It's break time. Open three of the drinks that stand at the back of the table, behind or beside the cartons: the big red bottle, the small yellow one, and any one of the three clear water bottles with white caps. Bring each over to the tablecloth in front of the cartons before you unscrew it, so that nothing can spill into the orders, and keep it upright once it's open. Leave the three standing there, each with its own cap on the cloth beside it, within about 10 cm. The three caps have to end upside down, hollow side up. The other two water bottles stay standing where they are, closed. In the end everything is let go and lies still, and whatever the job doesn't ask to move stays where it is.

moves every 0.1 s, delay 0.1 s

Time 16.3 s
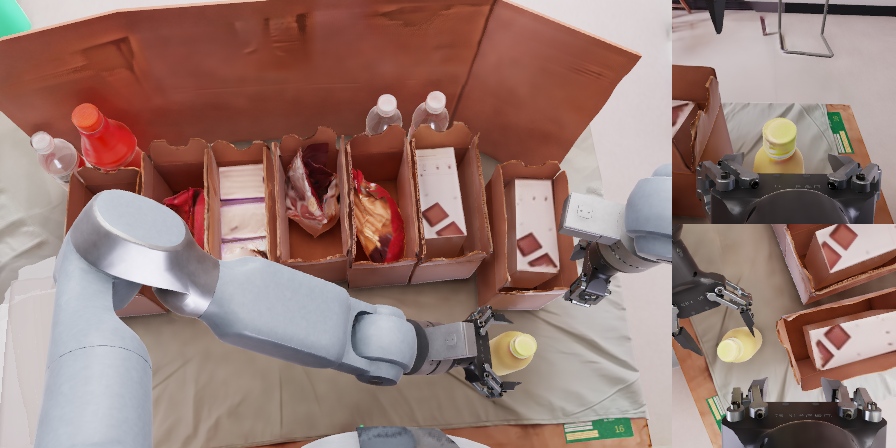C572 R586728302500600501528499596058e622575273 L574759280578563504506500400091e441662293

R483513465 L506530506501499494500
R482513466e488507515 L507532506
R488508479e483499515 L505518503e506516488
R492509482 L500507503500499501460e497510490
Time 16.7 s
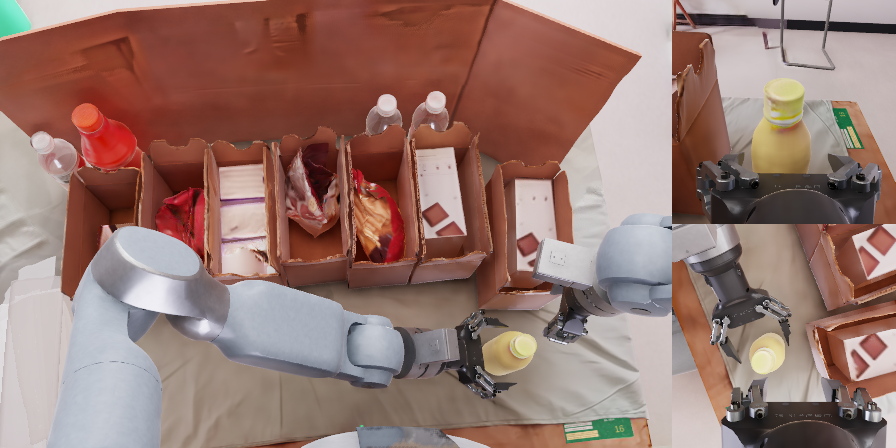C572 R579732291499600501528499596058e618576278 L576771280582557505506500400091e443672287

R492511484 L499501503500499500460
R490512479e488509515 L501499502500499500460
R494507488e485502513 L500500500500500500460
R497507491 L500500500500500500460
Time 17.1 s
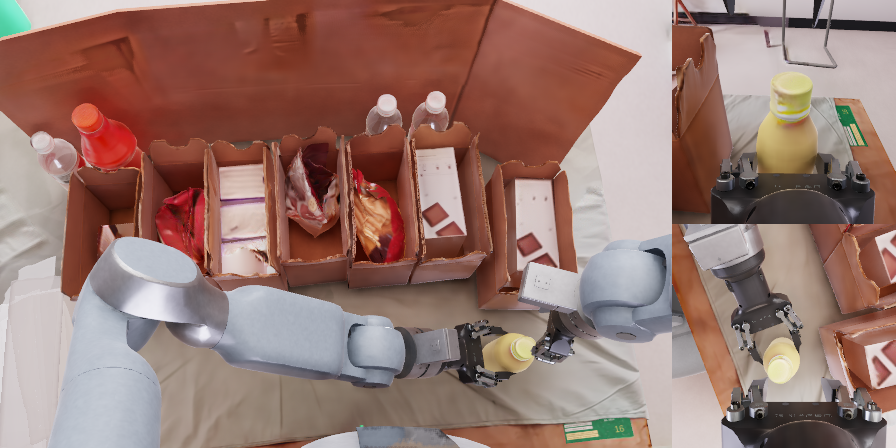C572 R576736285499600501528499596058e614579283 L576772281582557506507500400061e442674285

R497509494 L499500500500500500460
R496510493 L500500500500500500460e496505494
R497508496e490506509 Le495506493
R498507497e489504509
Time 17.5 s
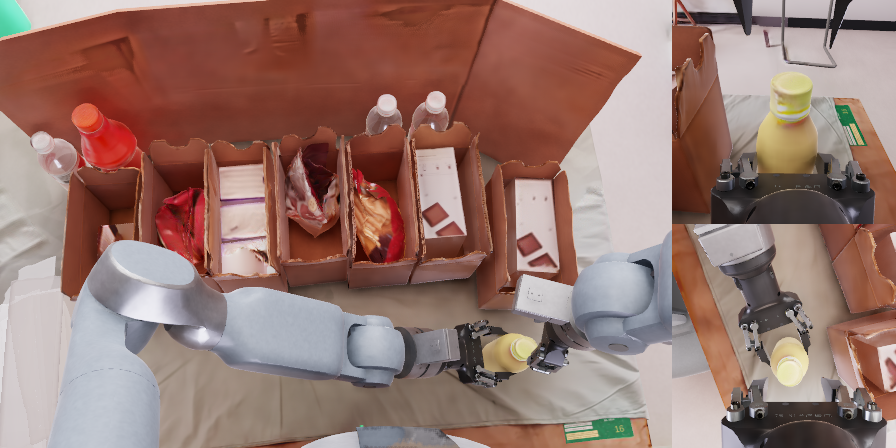C572 R575739282500600500527500596058e612581286 L576772281582557506507500400061e442675284

R500506498
R500506497
R499506498
R498506498
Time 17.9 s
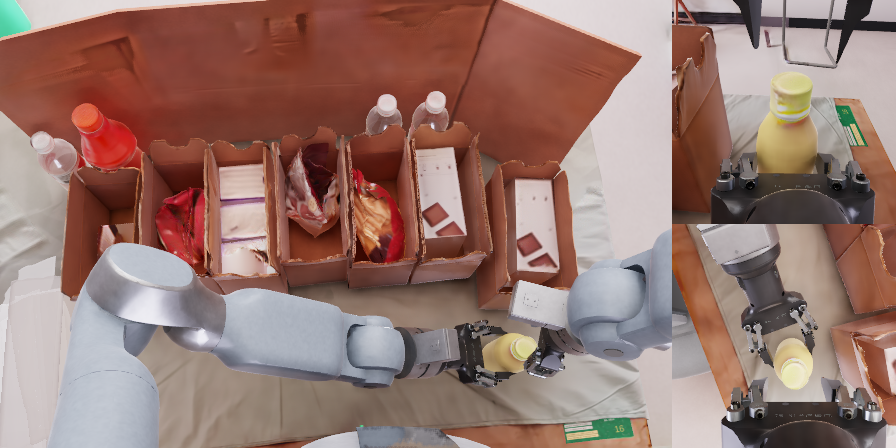C572 R574741281500600500527500596058e610583288 L576772281582557506507500400061e441675283

R498503500
Le497504495
Le497504495
hold
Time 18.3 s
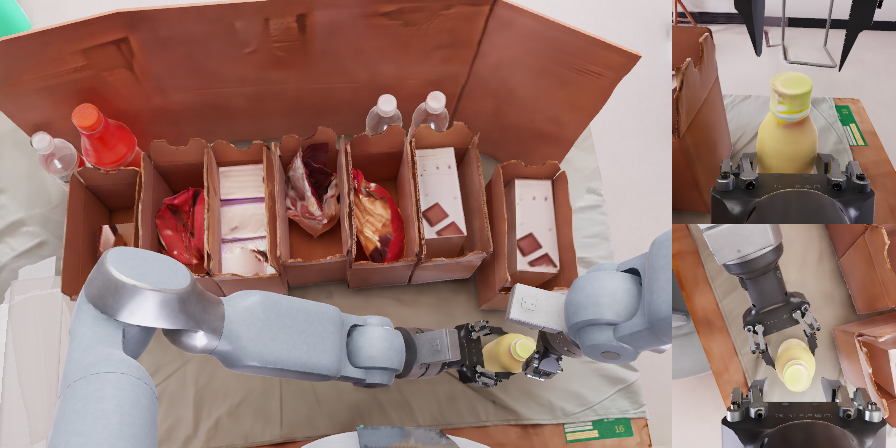C572 R574742281500600500527500596058e609584289 L576772281582557506507500400061e441676283

hold
hold
R502508501
R504515502
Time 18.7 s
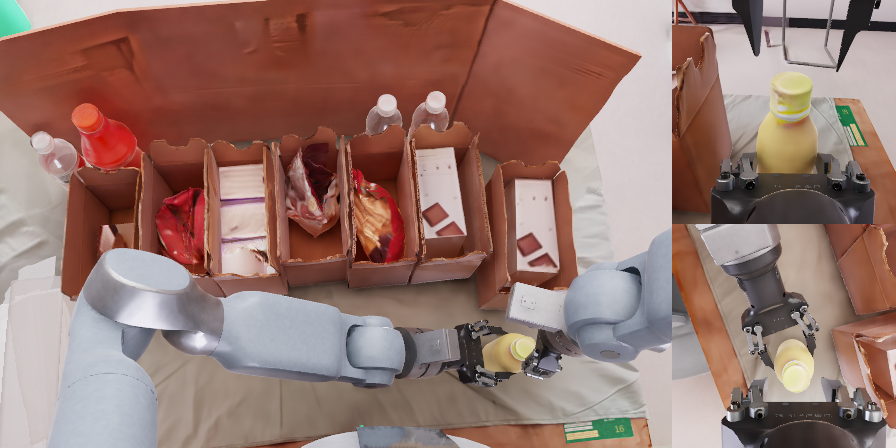C572 R574743281500600500527500596058e609585289 L576772281582557506507500400061e440676282

R504519502
R502518502
R500513501
R500508501
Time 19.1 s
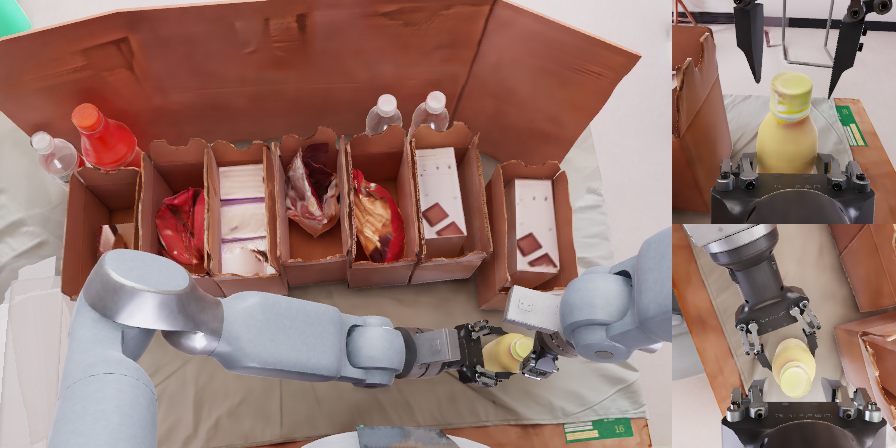C572 R575750281500600500528500596058e609591292 L576772281582557506507500400061e440676282

R500503501500500500460
R500501501500500500460
R500500501500500500460
R500500500500499500467
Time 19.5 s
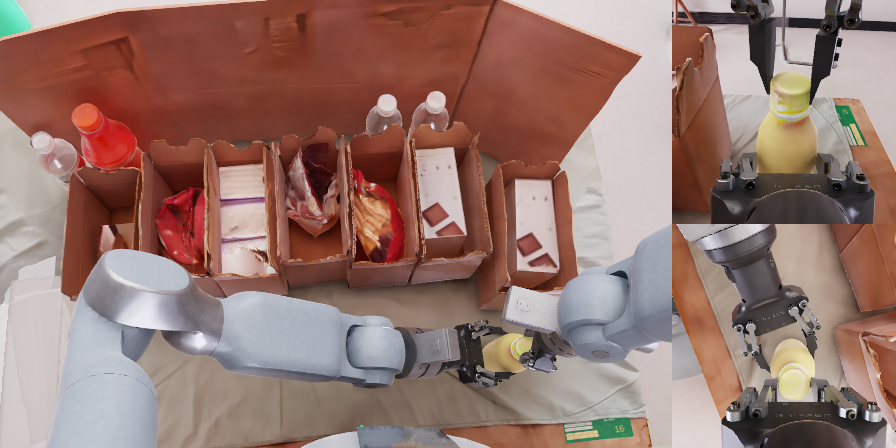C572 R575750282500600500528500596035e609592293 L576772281582557506507500400061e440676282

R500500500500499500467
R500500500500500500467
R500500500500495500490
R500500500500489500490
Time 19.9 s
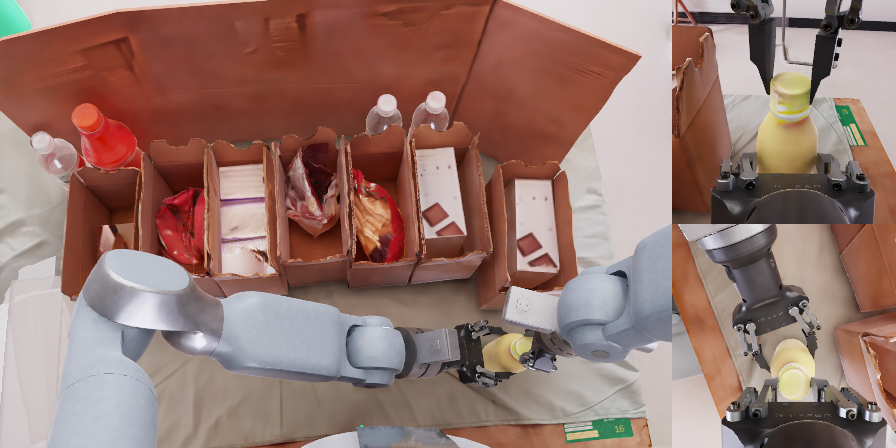C572 R575750282500600500526500597035e608592293 L576772281582557506507500400061e440676282

R500500500500484500490
R500500500500482500490
R500499500500482500490
R500499500500482500490e490497504
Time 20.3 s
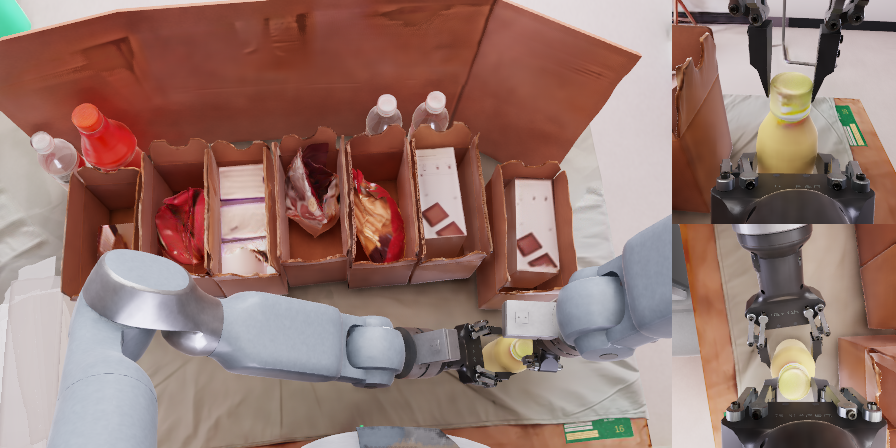C572 R575750282500600500503500600035e603590295 L576772281582557506507500400061e440676282

R500499500500482500490e491497503
R500499500500482500490
R500499500500481500490
R500499500500481500490
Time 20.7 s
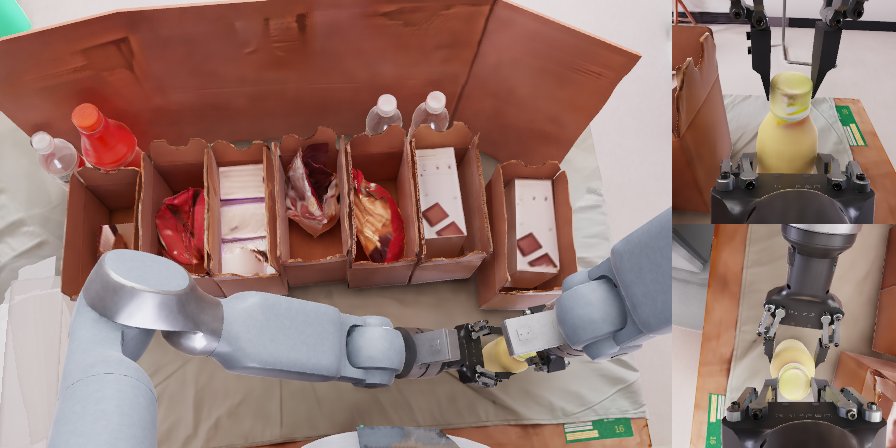C572 R575750282500600500472500596035e597589297 L576772281582557506507500400061e440676282

R500499500500482500490e492498502
R500499500500482500490e497499501
R500499500500482501490
R500499500500482500490
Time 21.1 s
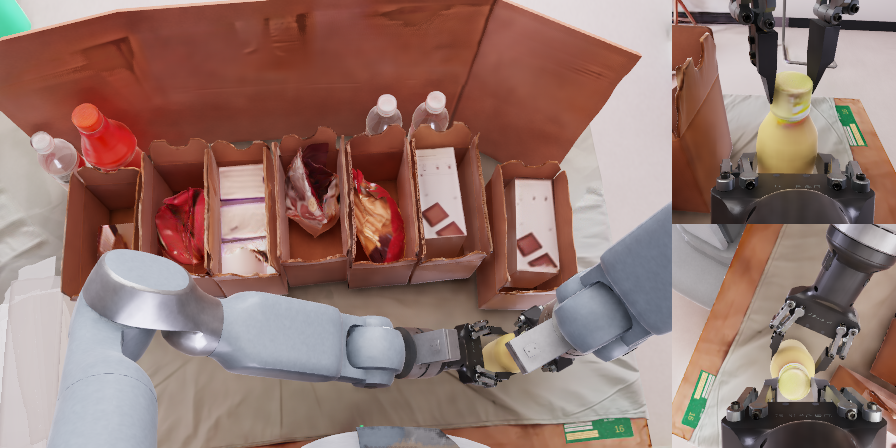C572 R575750282500600500447500585035e593588299 L576772281582557506507500400061e440676282

R500499500500482500490
R500499500500481500490e502500499
R500499500500482500490e508500498
R499499501501483501490
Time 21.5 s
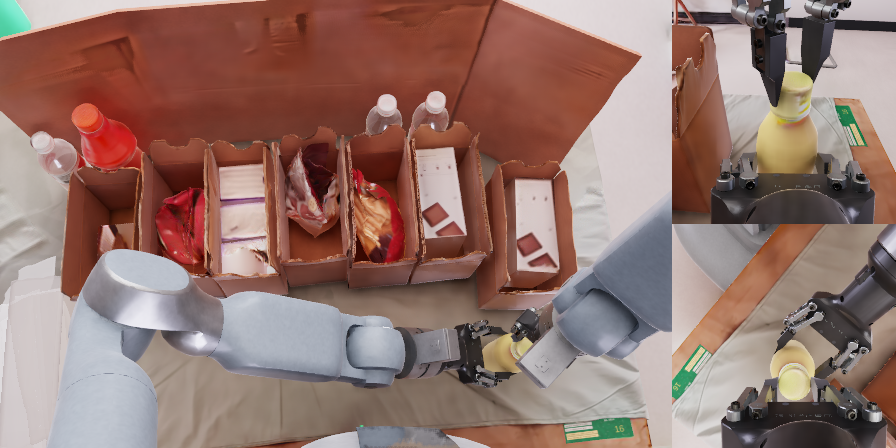C572 R575750282500600499426500568035e589587300 L576772281582557506507500400061e440676282

R499498501501482500490
R500498500500482500490e500498499
R500498500500481500490e508499498
R499498501500483501490
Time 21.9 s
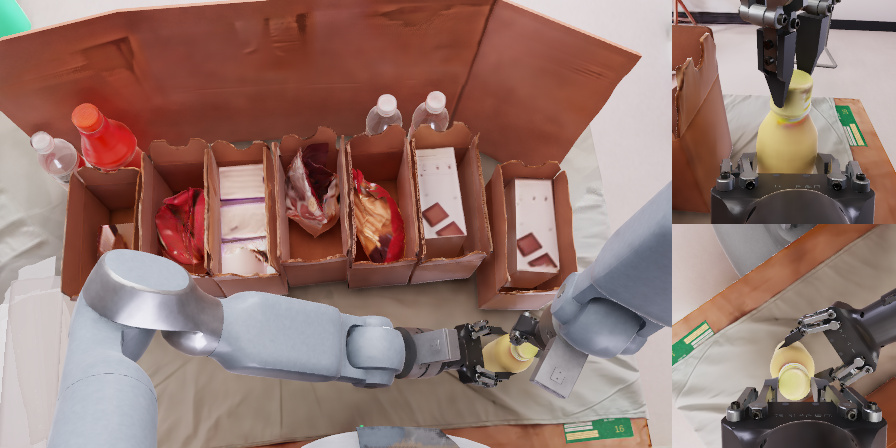C572 R575750282500600500410500545035e587587300 L576772281582557506507500400061e440676282

R499498501500482500490
R499498501500481500490e501498499
R499498501500482500490e510499497
R499498501500483501490
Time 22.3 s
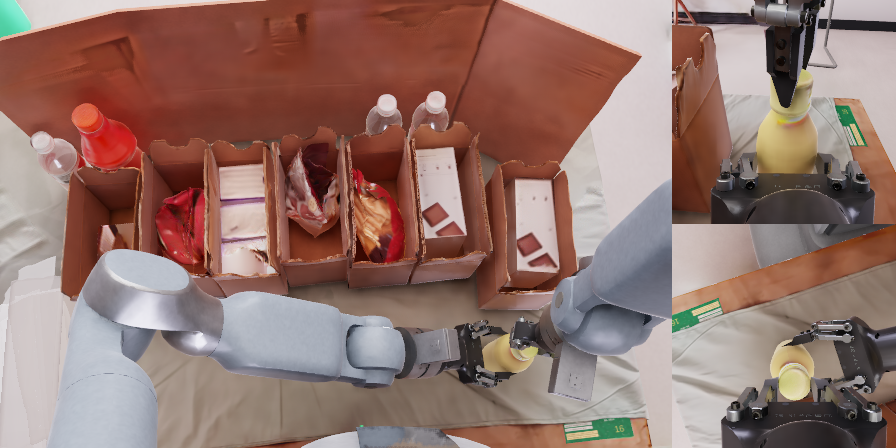C572 R575749282500600499402501522035e587586300 L576772281582557506507500400061e440676282

R499498501501482501490
R499497501501482500490e503498498
R499494500500490500490e517495494
R498490501
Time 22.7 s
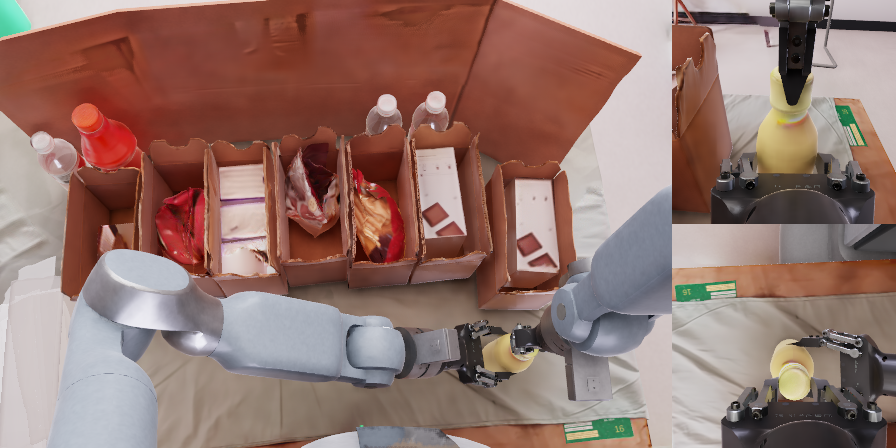C572 R575748282500600500400500497035e587585299 L576772281582557506507500400061e440676282

R499485501
R499481501e517482487
R499487500e517489490
R498495500
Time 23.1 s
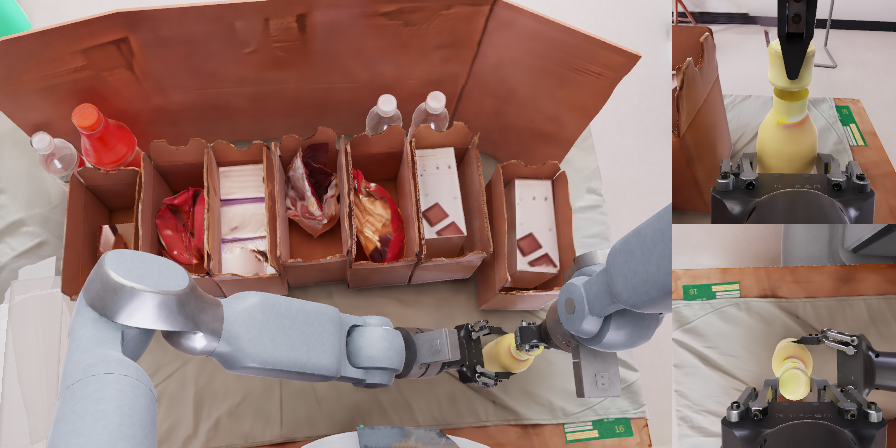C572 R575743282500600500400500496035e592580296 L576772281582557506507500400061e440676282

R498499499
hold
hold
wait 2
L500500500500500500524
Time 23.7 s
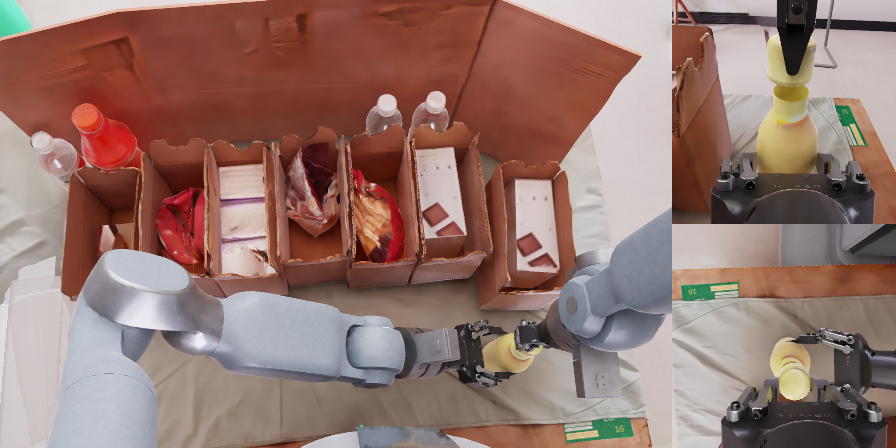C572 R575742282500600500400500497035e593579295 L576772281582557506507500400061e440676282

L500500500500500500524
L500500500500500500522
L500500500500500500508
hold
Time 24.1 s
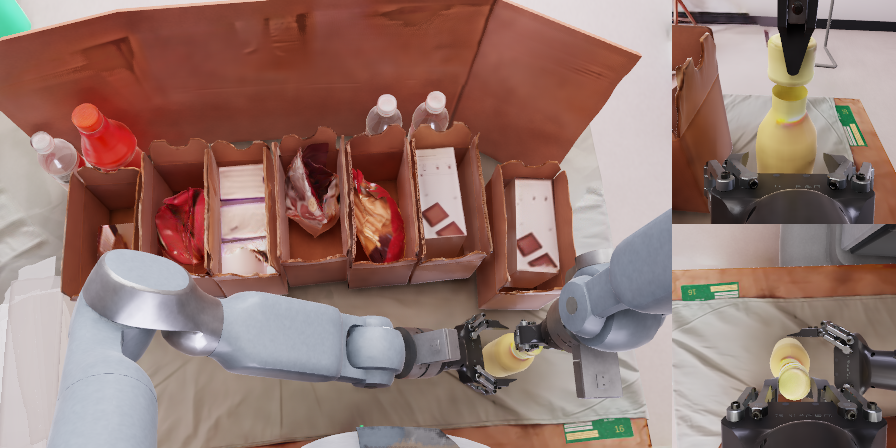C572 R575742282500600500400500497035e594579295 L576772281582557506507500400083e440676282

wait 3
R497500499500499505490 L495497499500500499500
R493499499500499509490 L491495499500500497500
R492499498499501513490 L485492499500500495500
R488499500498500517490 L481489498501500494500
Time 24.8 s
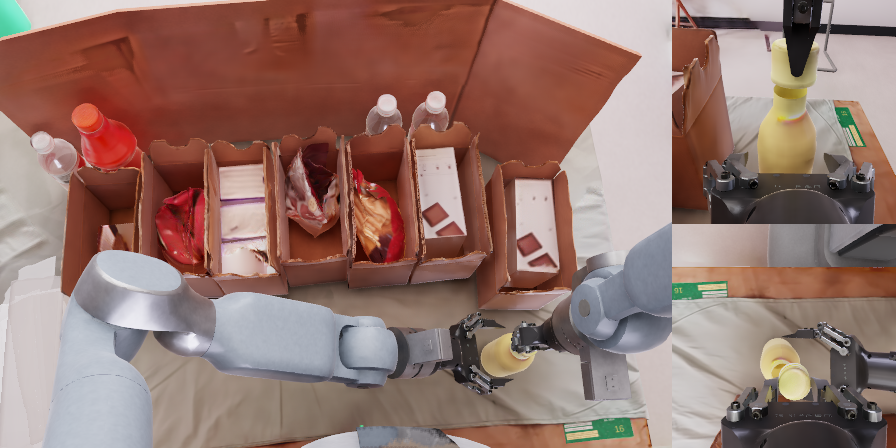C572 R571742281490599499401490495035e598579293 L574770281584555506507500400083e437676281

R490499501498500518490 L480488496501500494500
R491498502499500517490e535510485 L481487496500500494500e476498488
R491499501499501517490e534513485 L482486497500500493500e476499487
R489499501499501518490 L482486498500500493500
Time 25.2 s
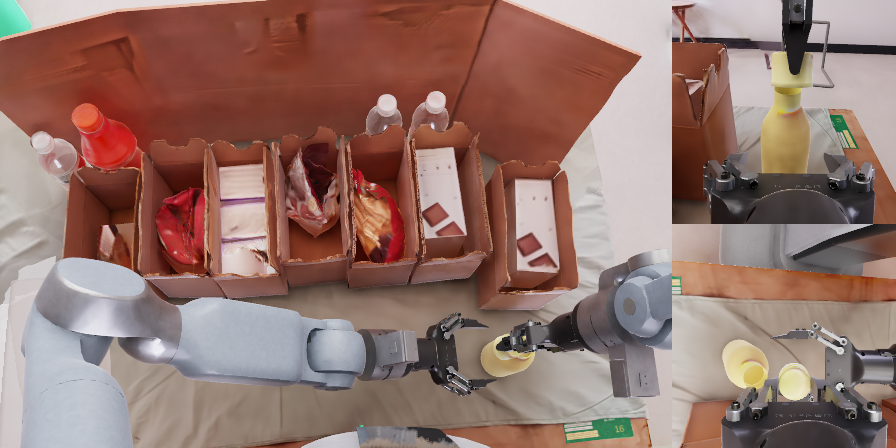C572 R564740281460592497408460495035e612583286 L565764281589546507507500400083e427674278

R490500500499500518490 L483485497501500493500
R490500500498500518490 L484484498501500493500
R491501499498500517490 L484482496500500493476
R490501501499500517490 L484479496500500493476
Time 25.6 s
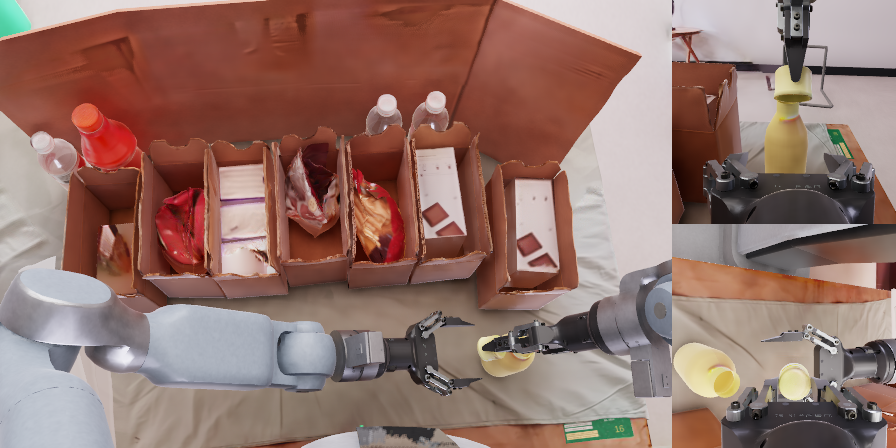C572 R559739281439579496421439495035e621590283 L559758281593537507508500400081e419672275

R490501500499500516490 L486475497500500493482
R493502501499500513490 L490474497501501493495e482496487
R495502501499500511490 L493476499501501494500e485497488
R498502501499500506490e507514496 L497486500500499496500
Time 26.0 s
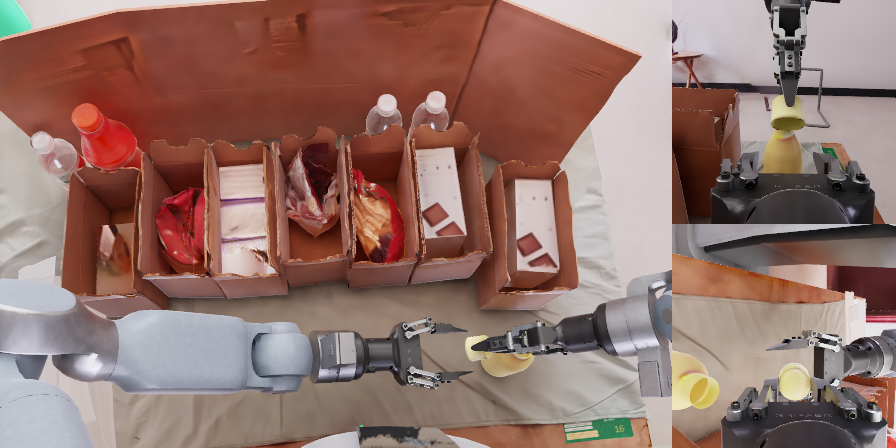C572 R553738281422562495438422496035e626601281 L553748280596527507507500400061e412669271

R499502500499500504490 L500488499
R496500500500500506490 L501487499
R497501499500500506490 L501487501
R499502500500500504490 L501488503
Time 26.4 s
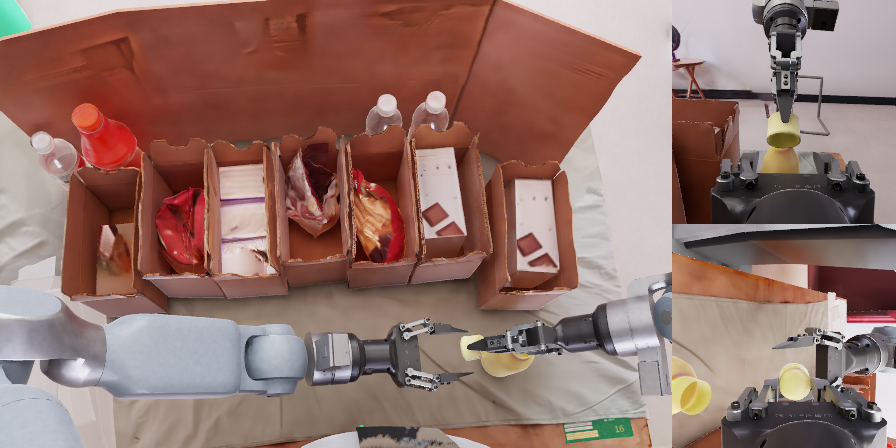C572 R552738280418557494443418496035e628606280 L553745279596526507507500400061e410668270

R499501501500499503490 L501490502
R499501500500499503490 L501491502
R499501499500500503490 L501492502
R499501499499500503490 L500492503
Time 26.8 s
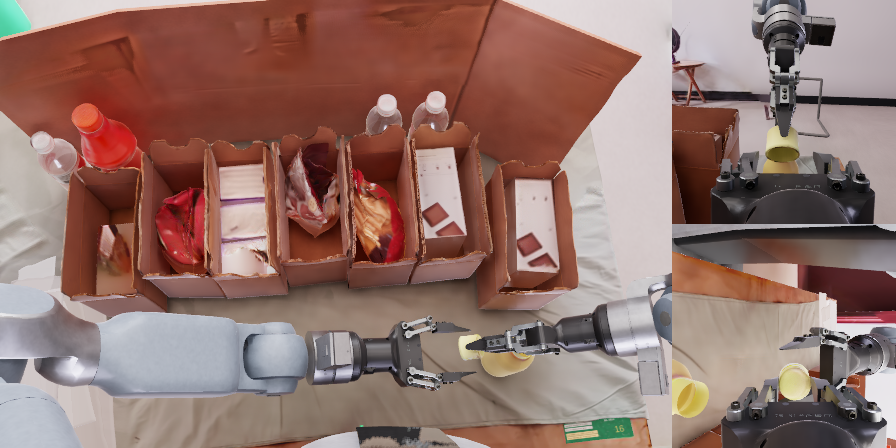C572 R551738280415552494448415496035e628609280 L553741279596526507507500400061e408667270

R499501500499500503490 L500492503
R500501500 L500494503
L501497502
L500498502
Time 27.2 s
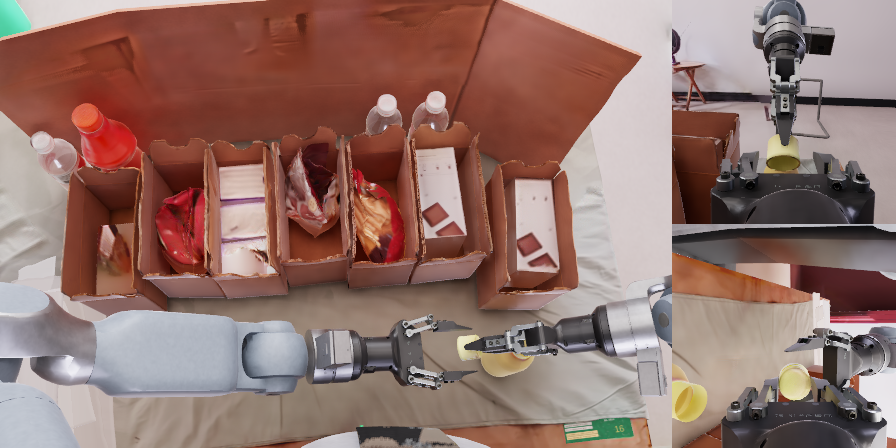C572 R551738281413550494450413497035e629611281 L553739279596526507507500400060e408666271

L500498502
L500499502
L500499503
L500499502
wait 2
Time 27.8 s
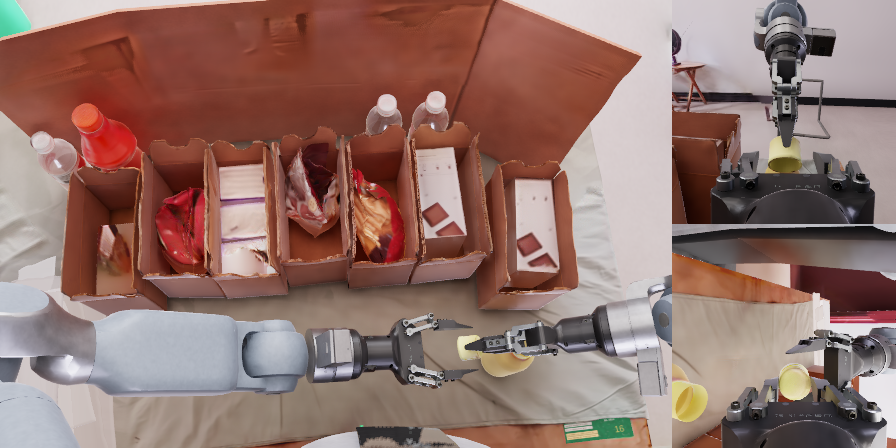C572 R551738280413550494451413497035e629611281 L553739279596526507507500400060e408666271

hold
L499501501500500500487
L498503501500500500487
L499502501500500500460
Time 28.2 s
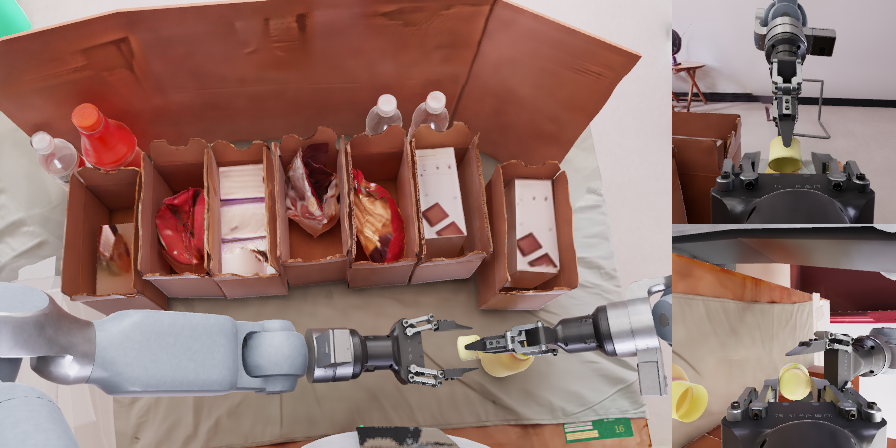C572 R551738280413550494451413497035e629611281 L553739280596526507507500400054e408666271

L499502500500500500460
L500501499500501500460
L500501499500500500466
L500501499500500500466
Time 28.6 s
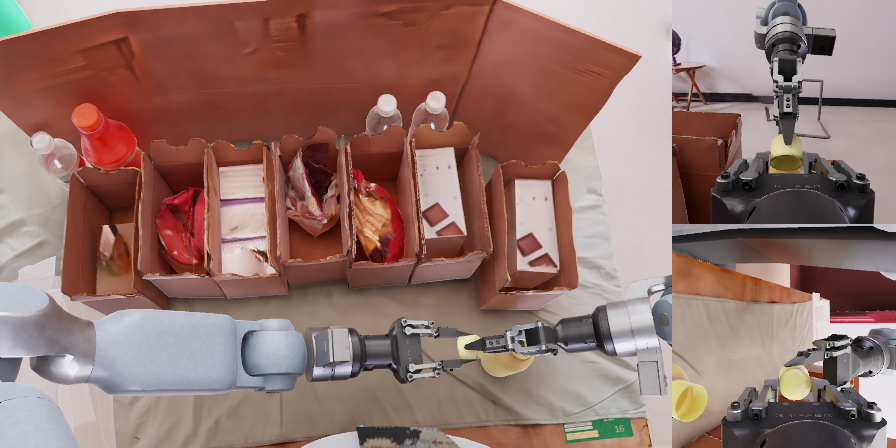C572 R551738281413550494451413497035e629611281 L553739280596525507507500400034e408666271

L500501500500500500466
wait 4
R499500500500500500522
R499500500500500500522
R500500500500500500519
R500500500500500500507 L501499498
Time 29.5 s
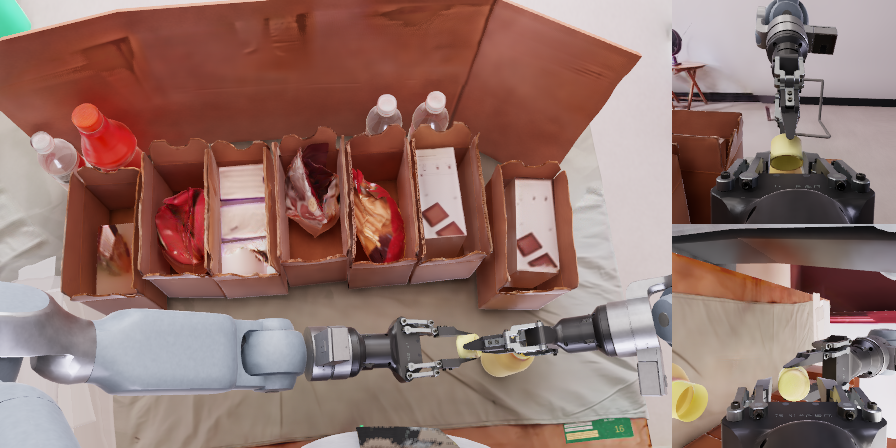C572 R551738281413550494450413497051e628611281 L553740280596526507507500400034e408666271

L501499498
hold
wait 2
R512493501
R525485502
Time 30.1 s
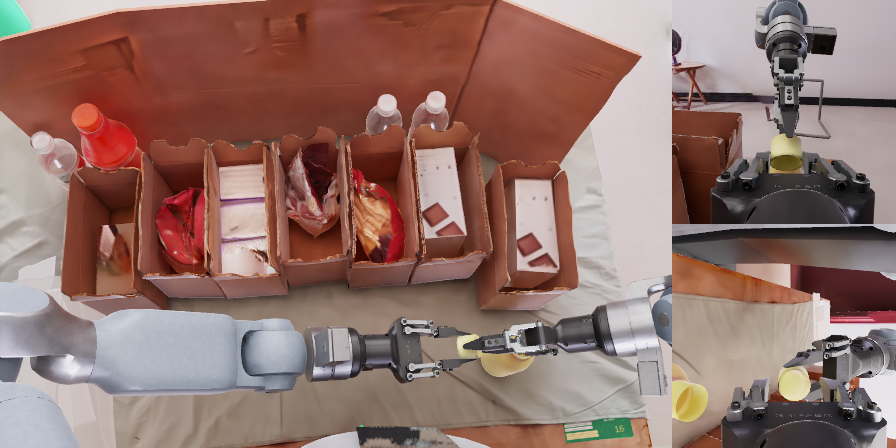C572 R552737280413549493451413497055e629610280 L553740280596526507507500400034e408666271

R522486505498503498500 L502505495501501504490
R513490506496505497500 L504510490502501507490
R507488507493508496500 L508514484506503510490
R509486509491510495500 L510519481509504513490
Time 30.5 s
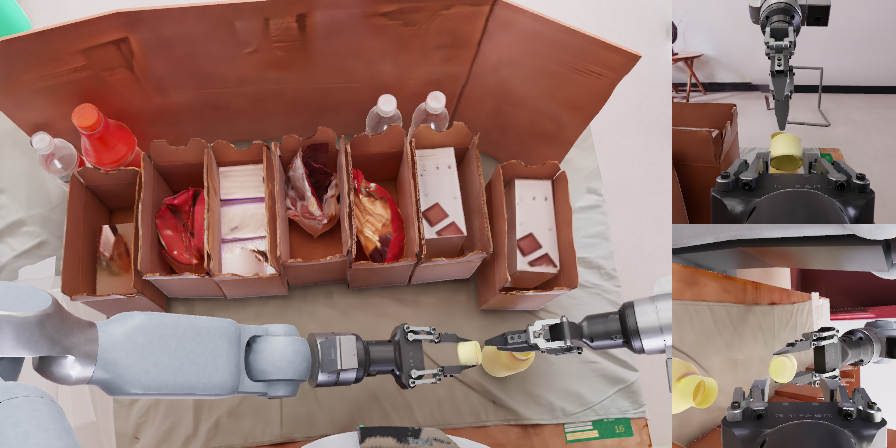C572 R559732281415553495447415506055e631603277 L554745276593535507505506400034e410666272

R504487514491510495500 L510519483510505513490
R501491518490510495500 L509518485511507512490
R498493519490510495500 L507518489511507511490e514507506
R497495520490510494500 L507519490511508511490e515508505
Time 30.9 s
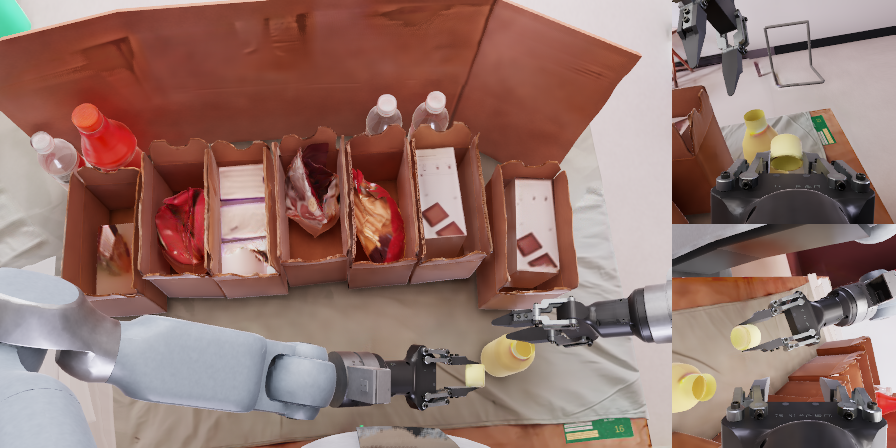C572 R560729287418558499444421525055e630596276 L557753270587549506496520402035e414668275

R495496519490510495500 L507519491511508511490
R495496519491510495500e493489503 L507519493512509510490
R496497519491510495500e493490503 L505519496512510510490
R494495521492511496500 L503520498512510510490
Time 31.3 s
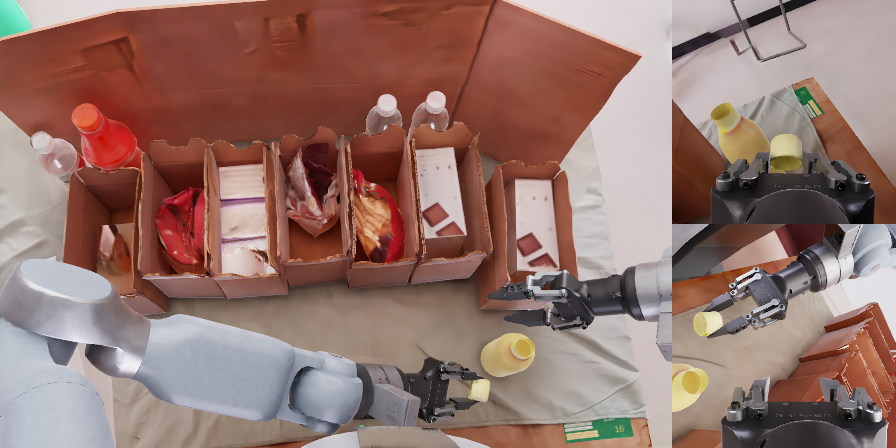C572 R559728295423564502444431545055e627591278 L559761266579561505479534408035e422670278

R494496521492511496500 L503520499512510509490
R495496519492511496500 L503521499512511508490
R495496520492512496500 L503521501512512506490
R495496519492512496500 L502522503513512505490
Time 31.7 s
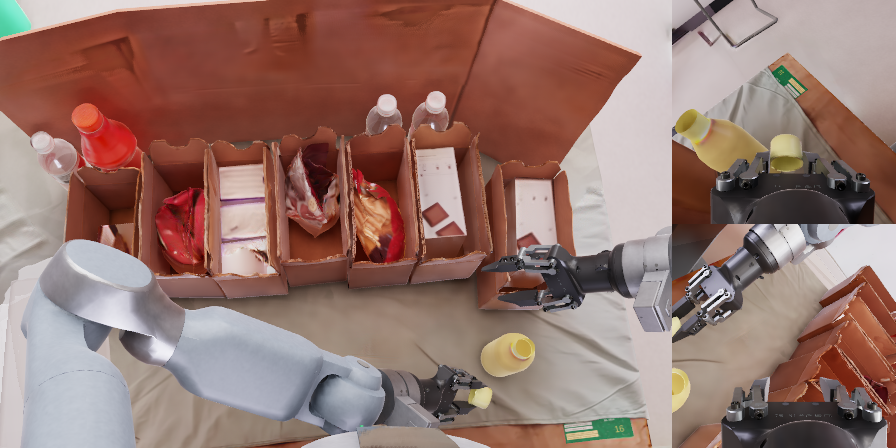C572 R557727305428569508451442565055e620586282 L561770264572569504459548422035e432671284

R496497518492511496500 L501523504513512504490e516503504
R497497519492511496500 L502521503513513503490e514504502
R497497520492512497500 L500514503516515502490
R496497520493513497500e498494499 L499506501519519502490
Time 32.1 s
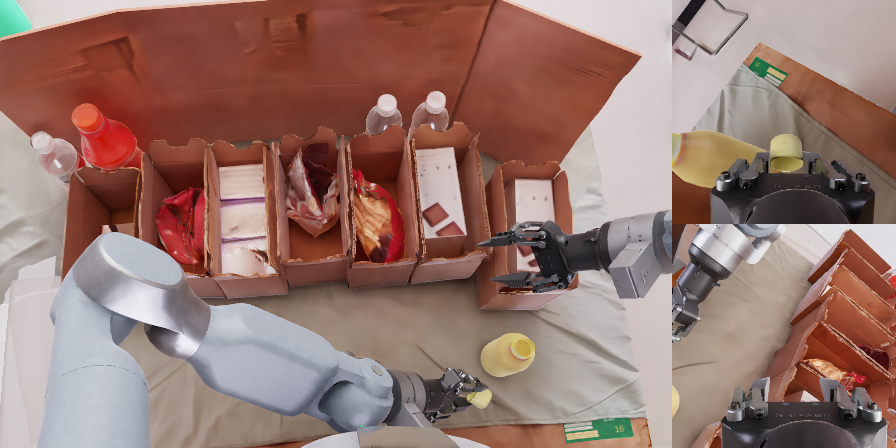C572 R556726311433574510460452578055e615582285 L562777265571570505445559440035e439671287

R497497521494513497500e503495496 L498502504526526503490
R494495522494513498500 L499500505532531504490e521482519
R495496521494513497500 L498501504533533504490e520484516
R495496522494513497500e498495498 L498501502532533504490
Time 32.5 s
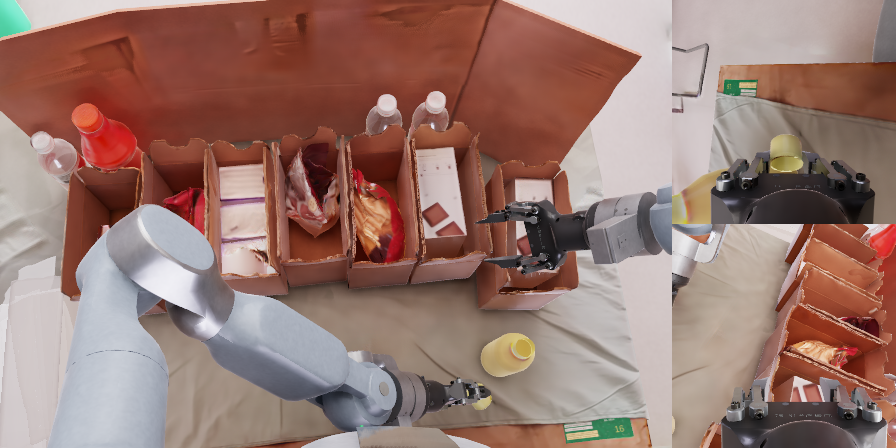C572 R555725320440578516477464590055e612580285 L562777265571571505429571502034e450664294

R496496521494513497500e503497497 L499500503533533504490
R495495522494513498500 L498500504534533503490e528481513
R495495523495513498500 L497501502533533504490e523486508
R496496523496514498500 L497503502533532504490
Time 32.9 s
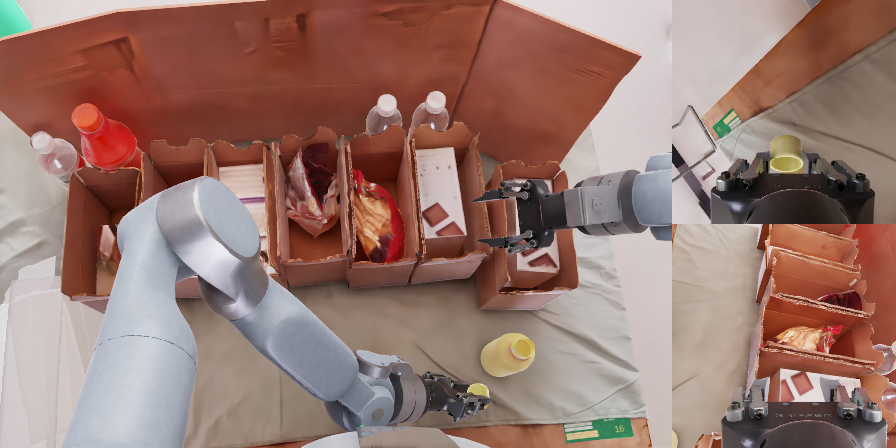C572 R553724328446582519494474596055e611578285 L562778265570571505444551566034e461657299

R496496522496514499500 L501499502533533503490
R496496522496514499500 L497502503533533504490e499499501
R496496523496514498500 L498501505528527503490e494502499
R495495522496514499500 L499500504521520502490
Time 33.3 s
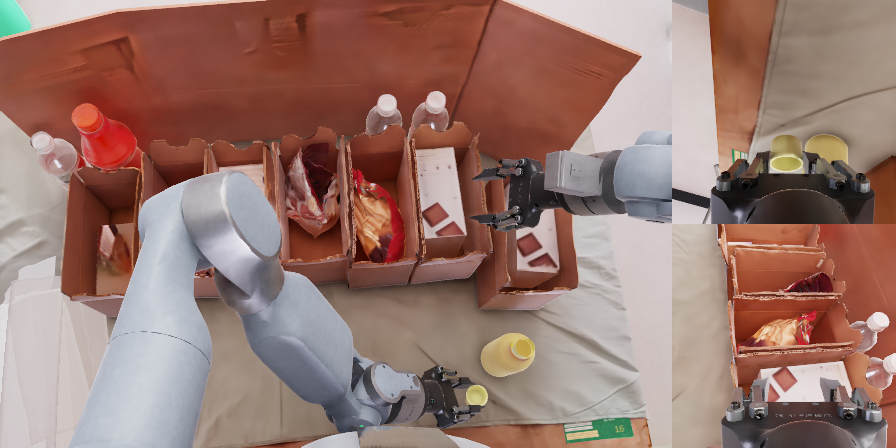C572 R552724335451584523513480597055e609578286 L562777265571571504480514597034e466655300

R495495523496514499500e502502500 L503510502511510501490
R496496523496515499500e502503500 L505520504503502501490e490523488
R495496523497515500500 L506525504e484530484
R496496522497515499500 L507524506
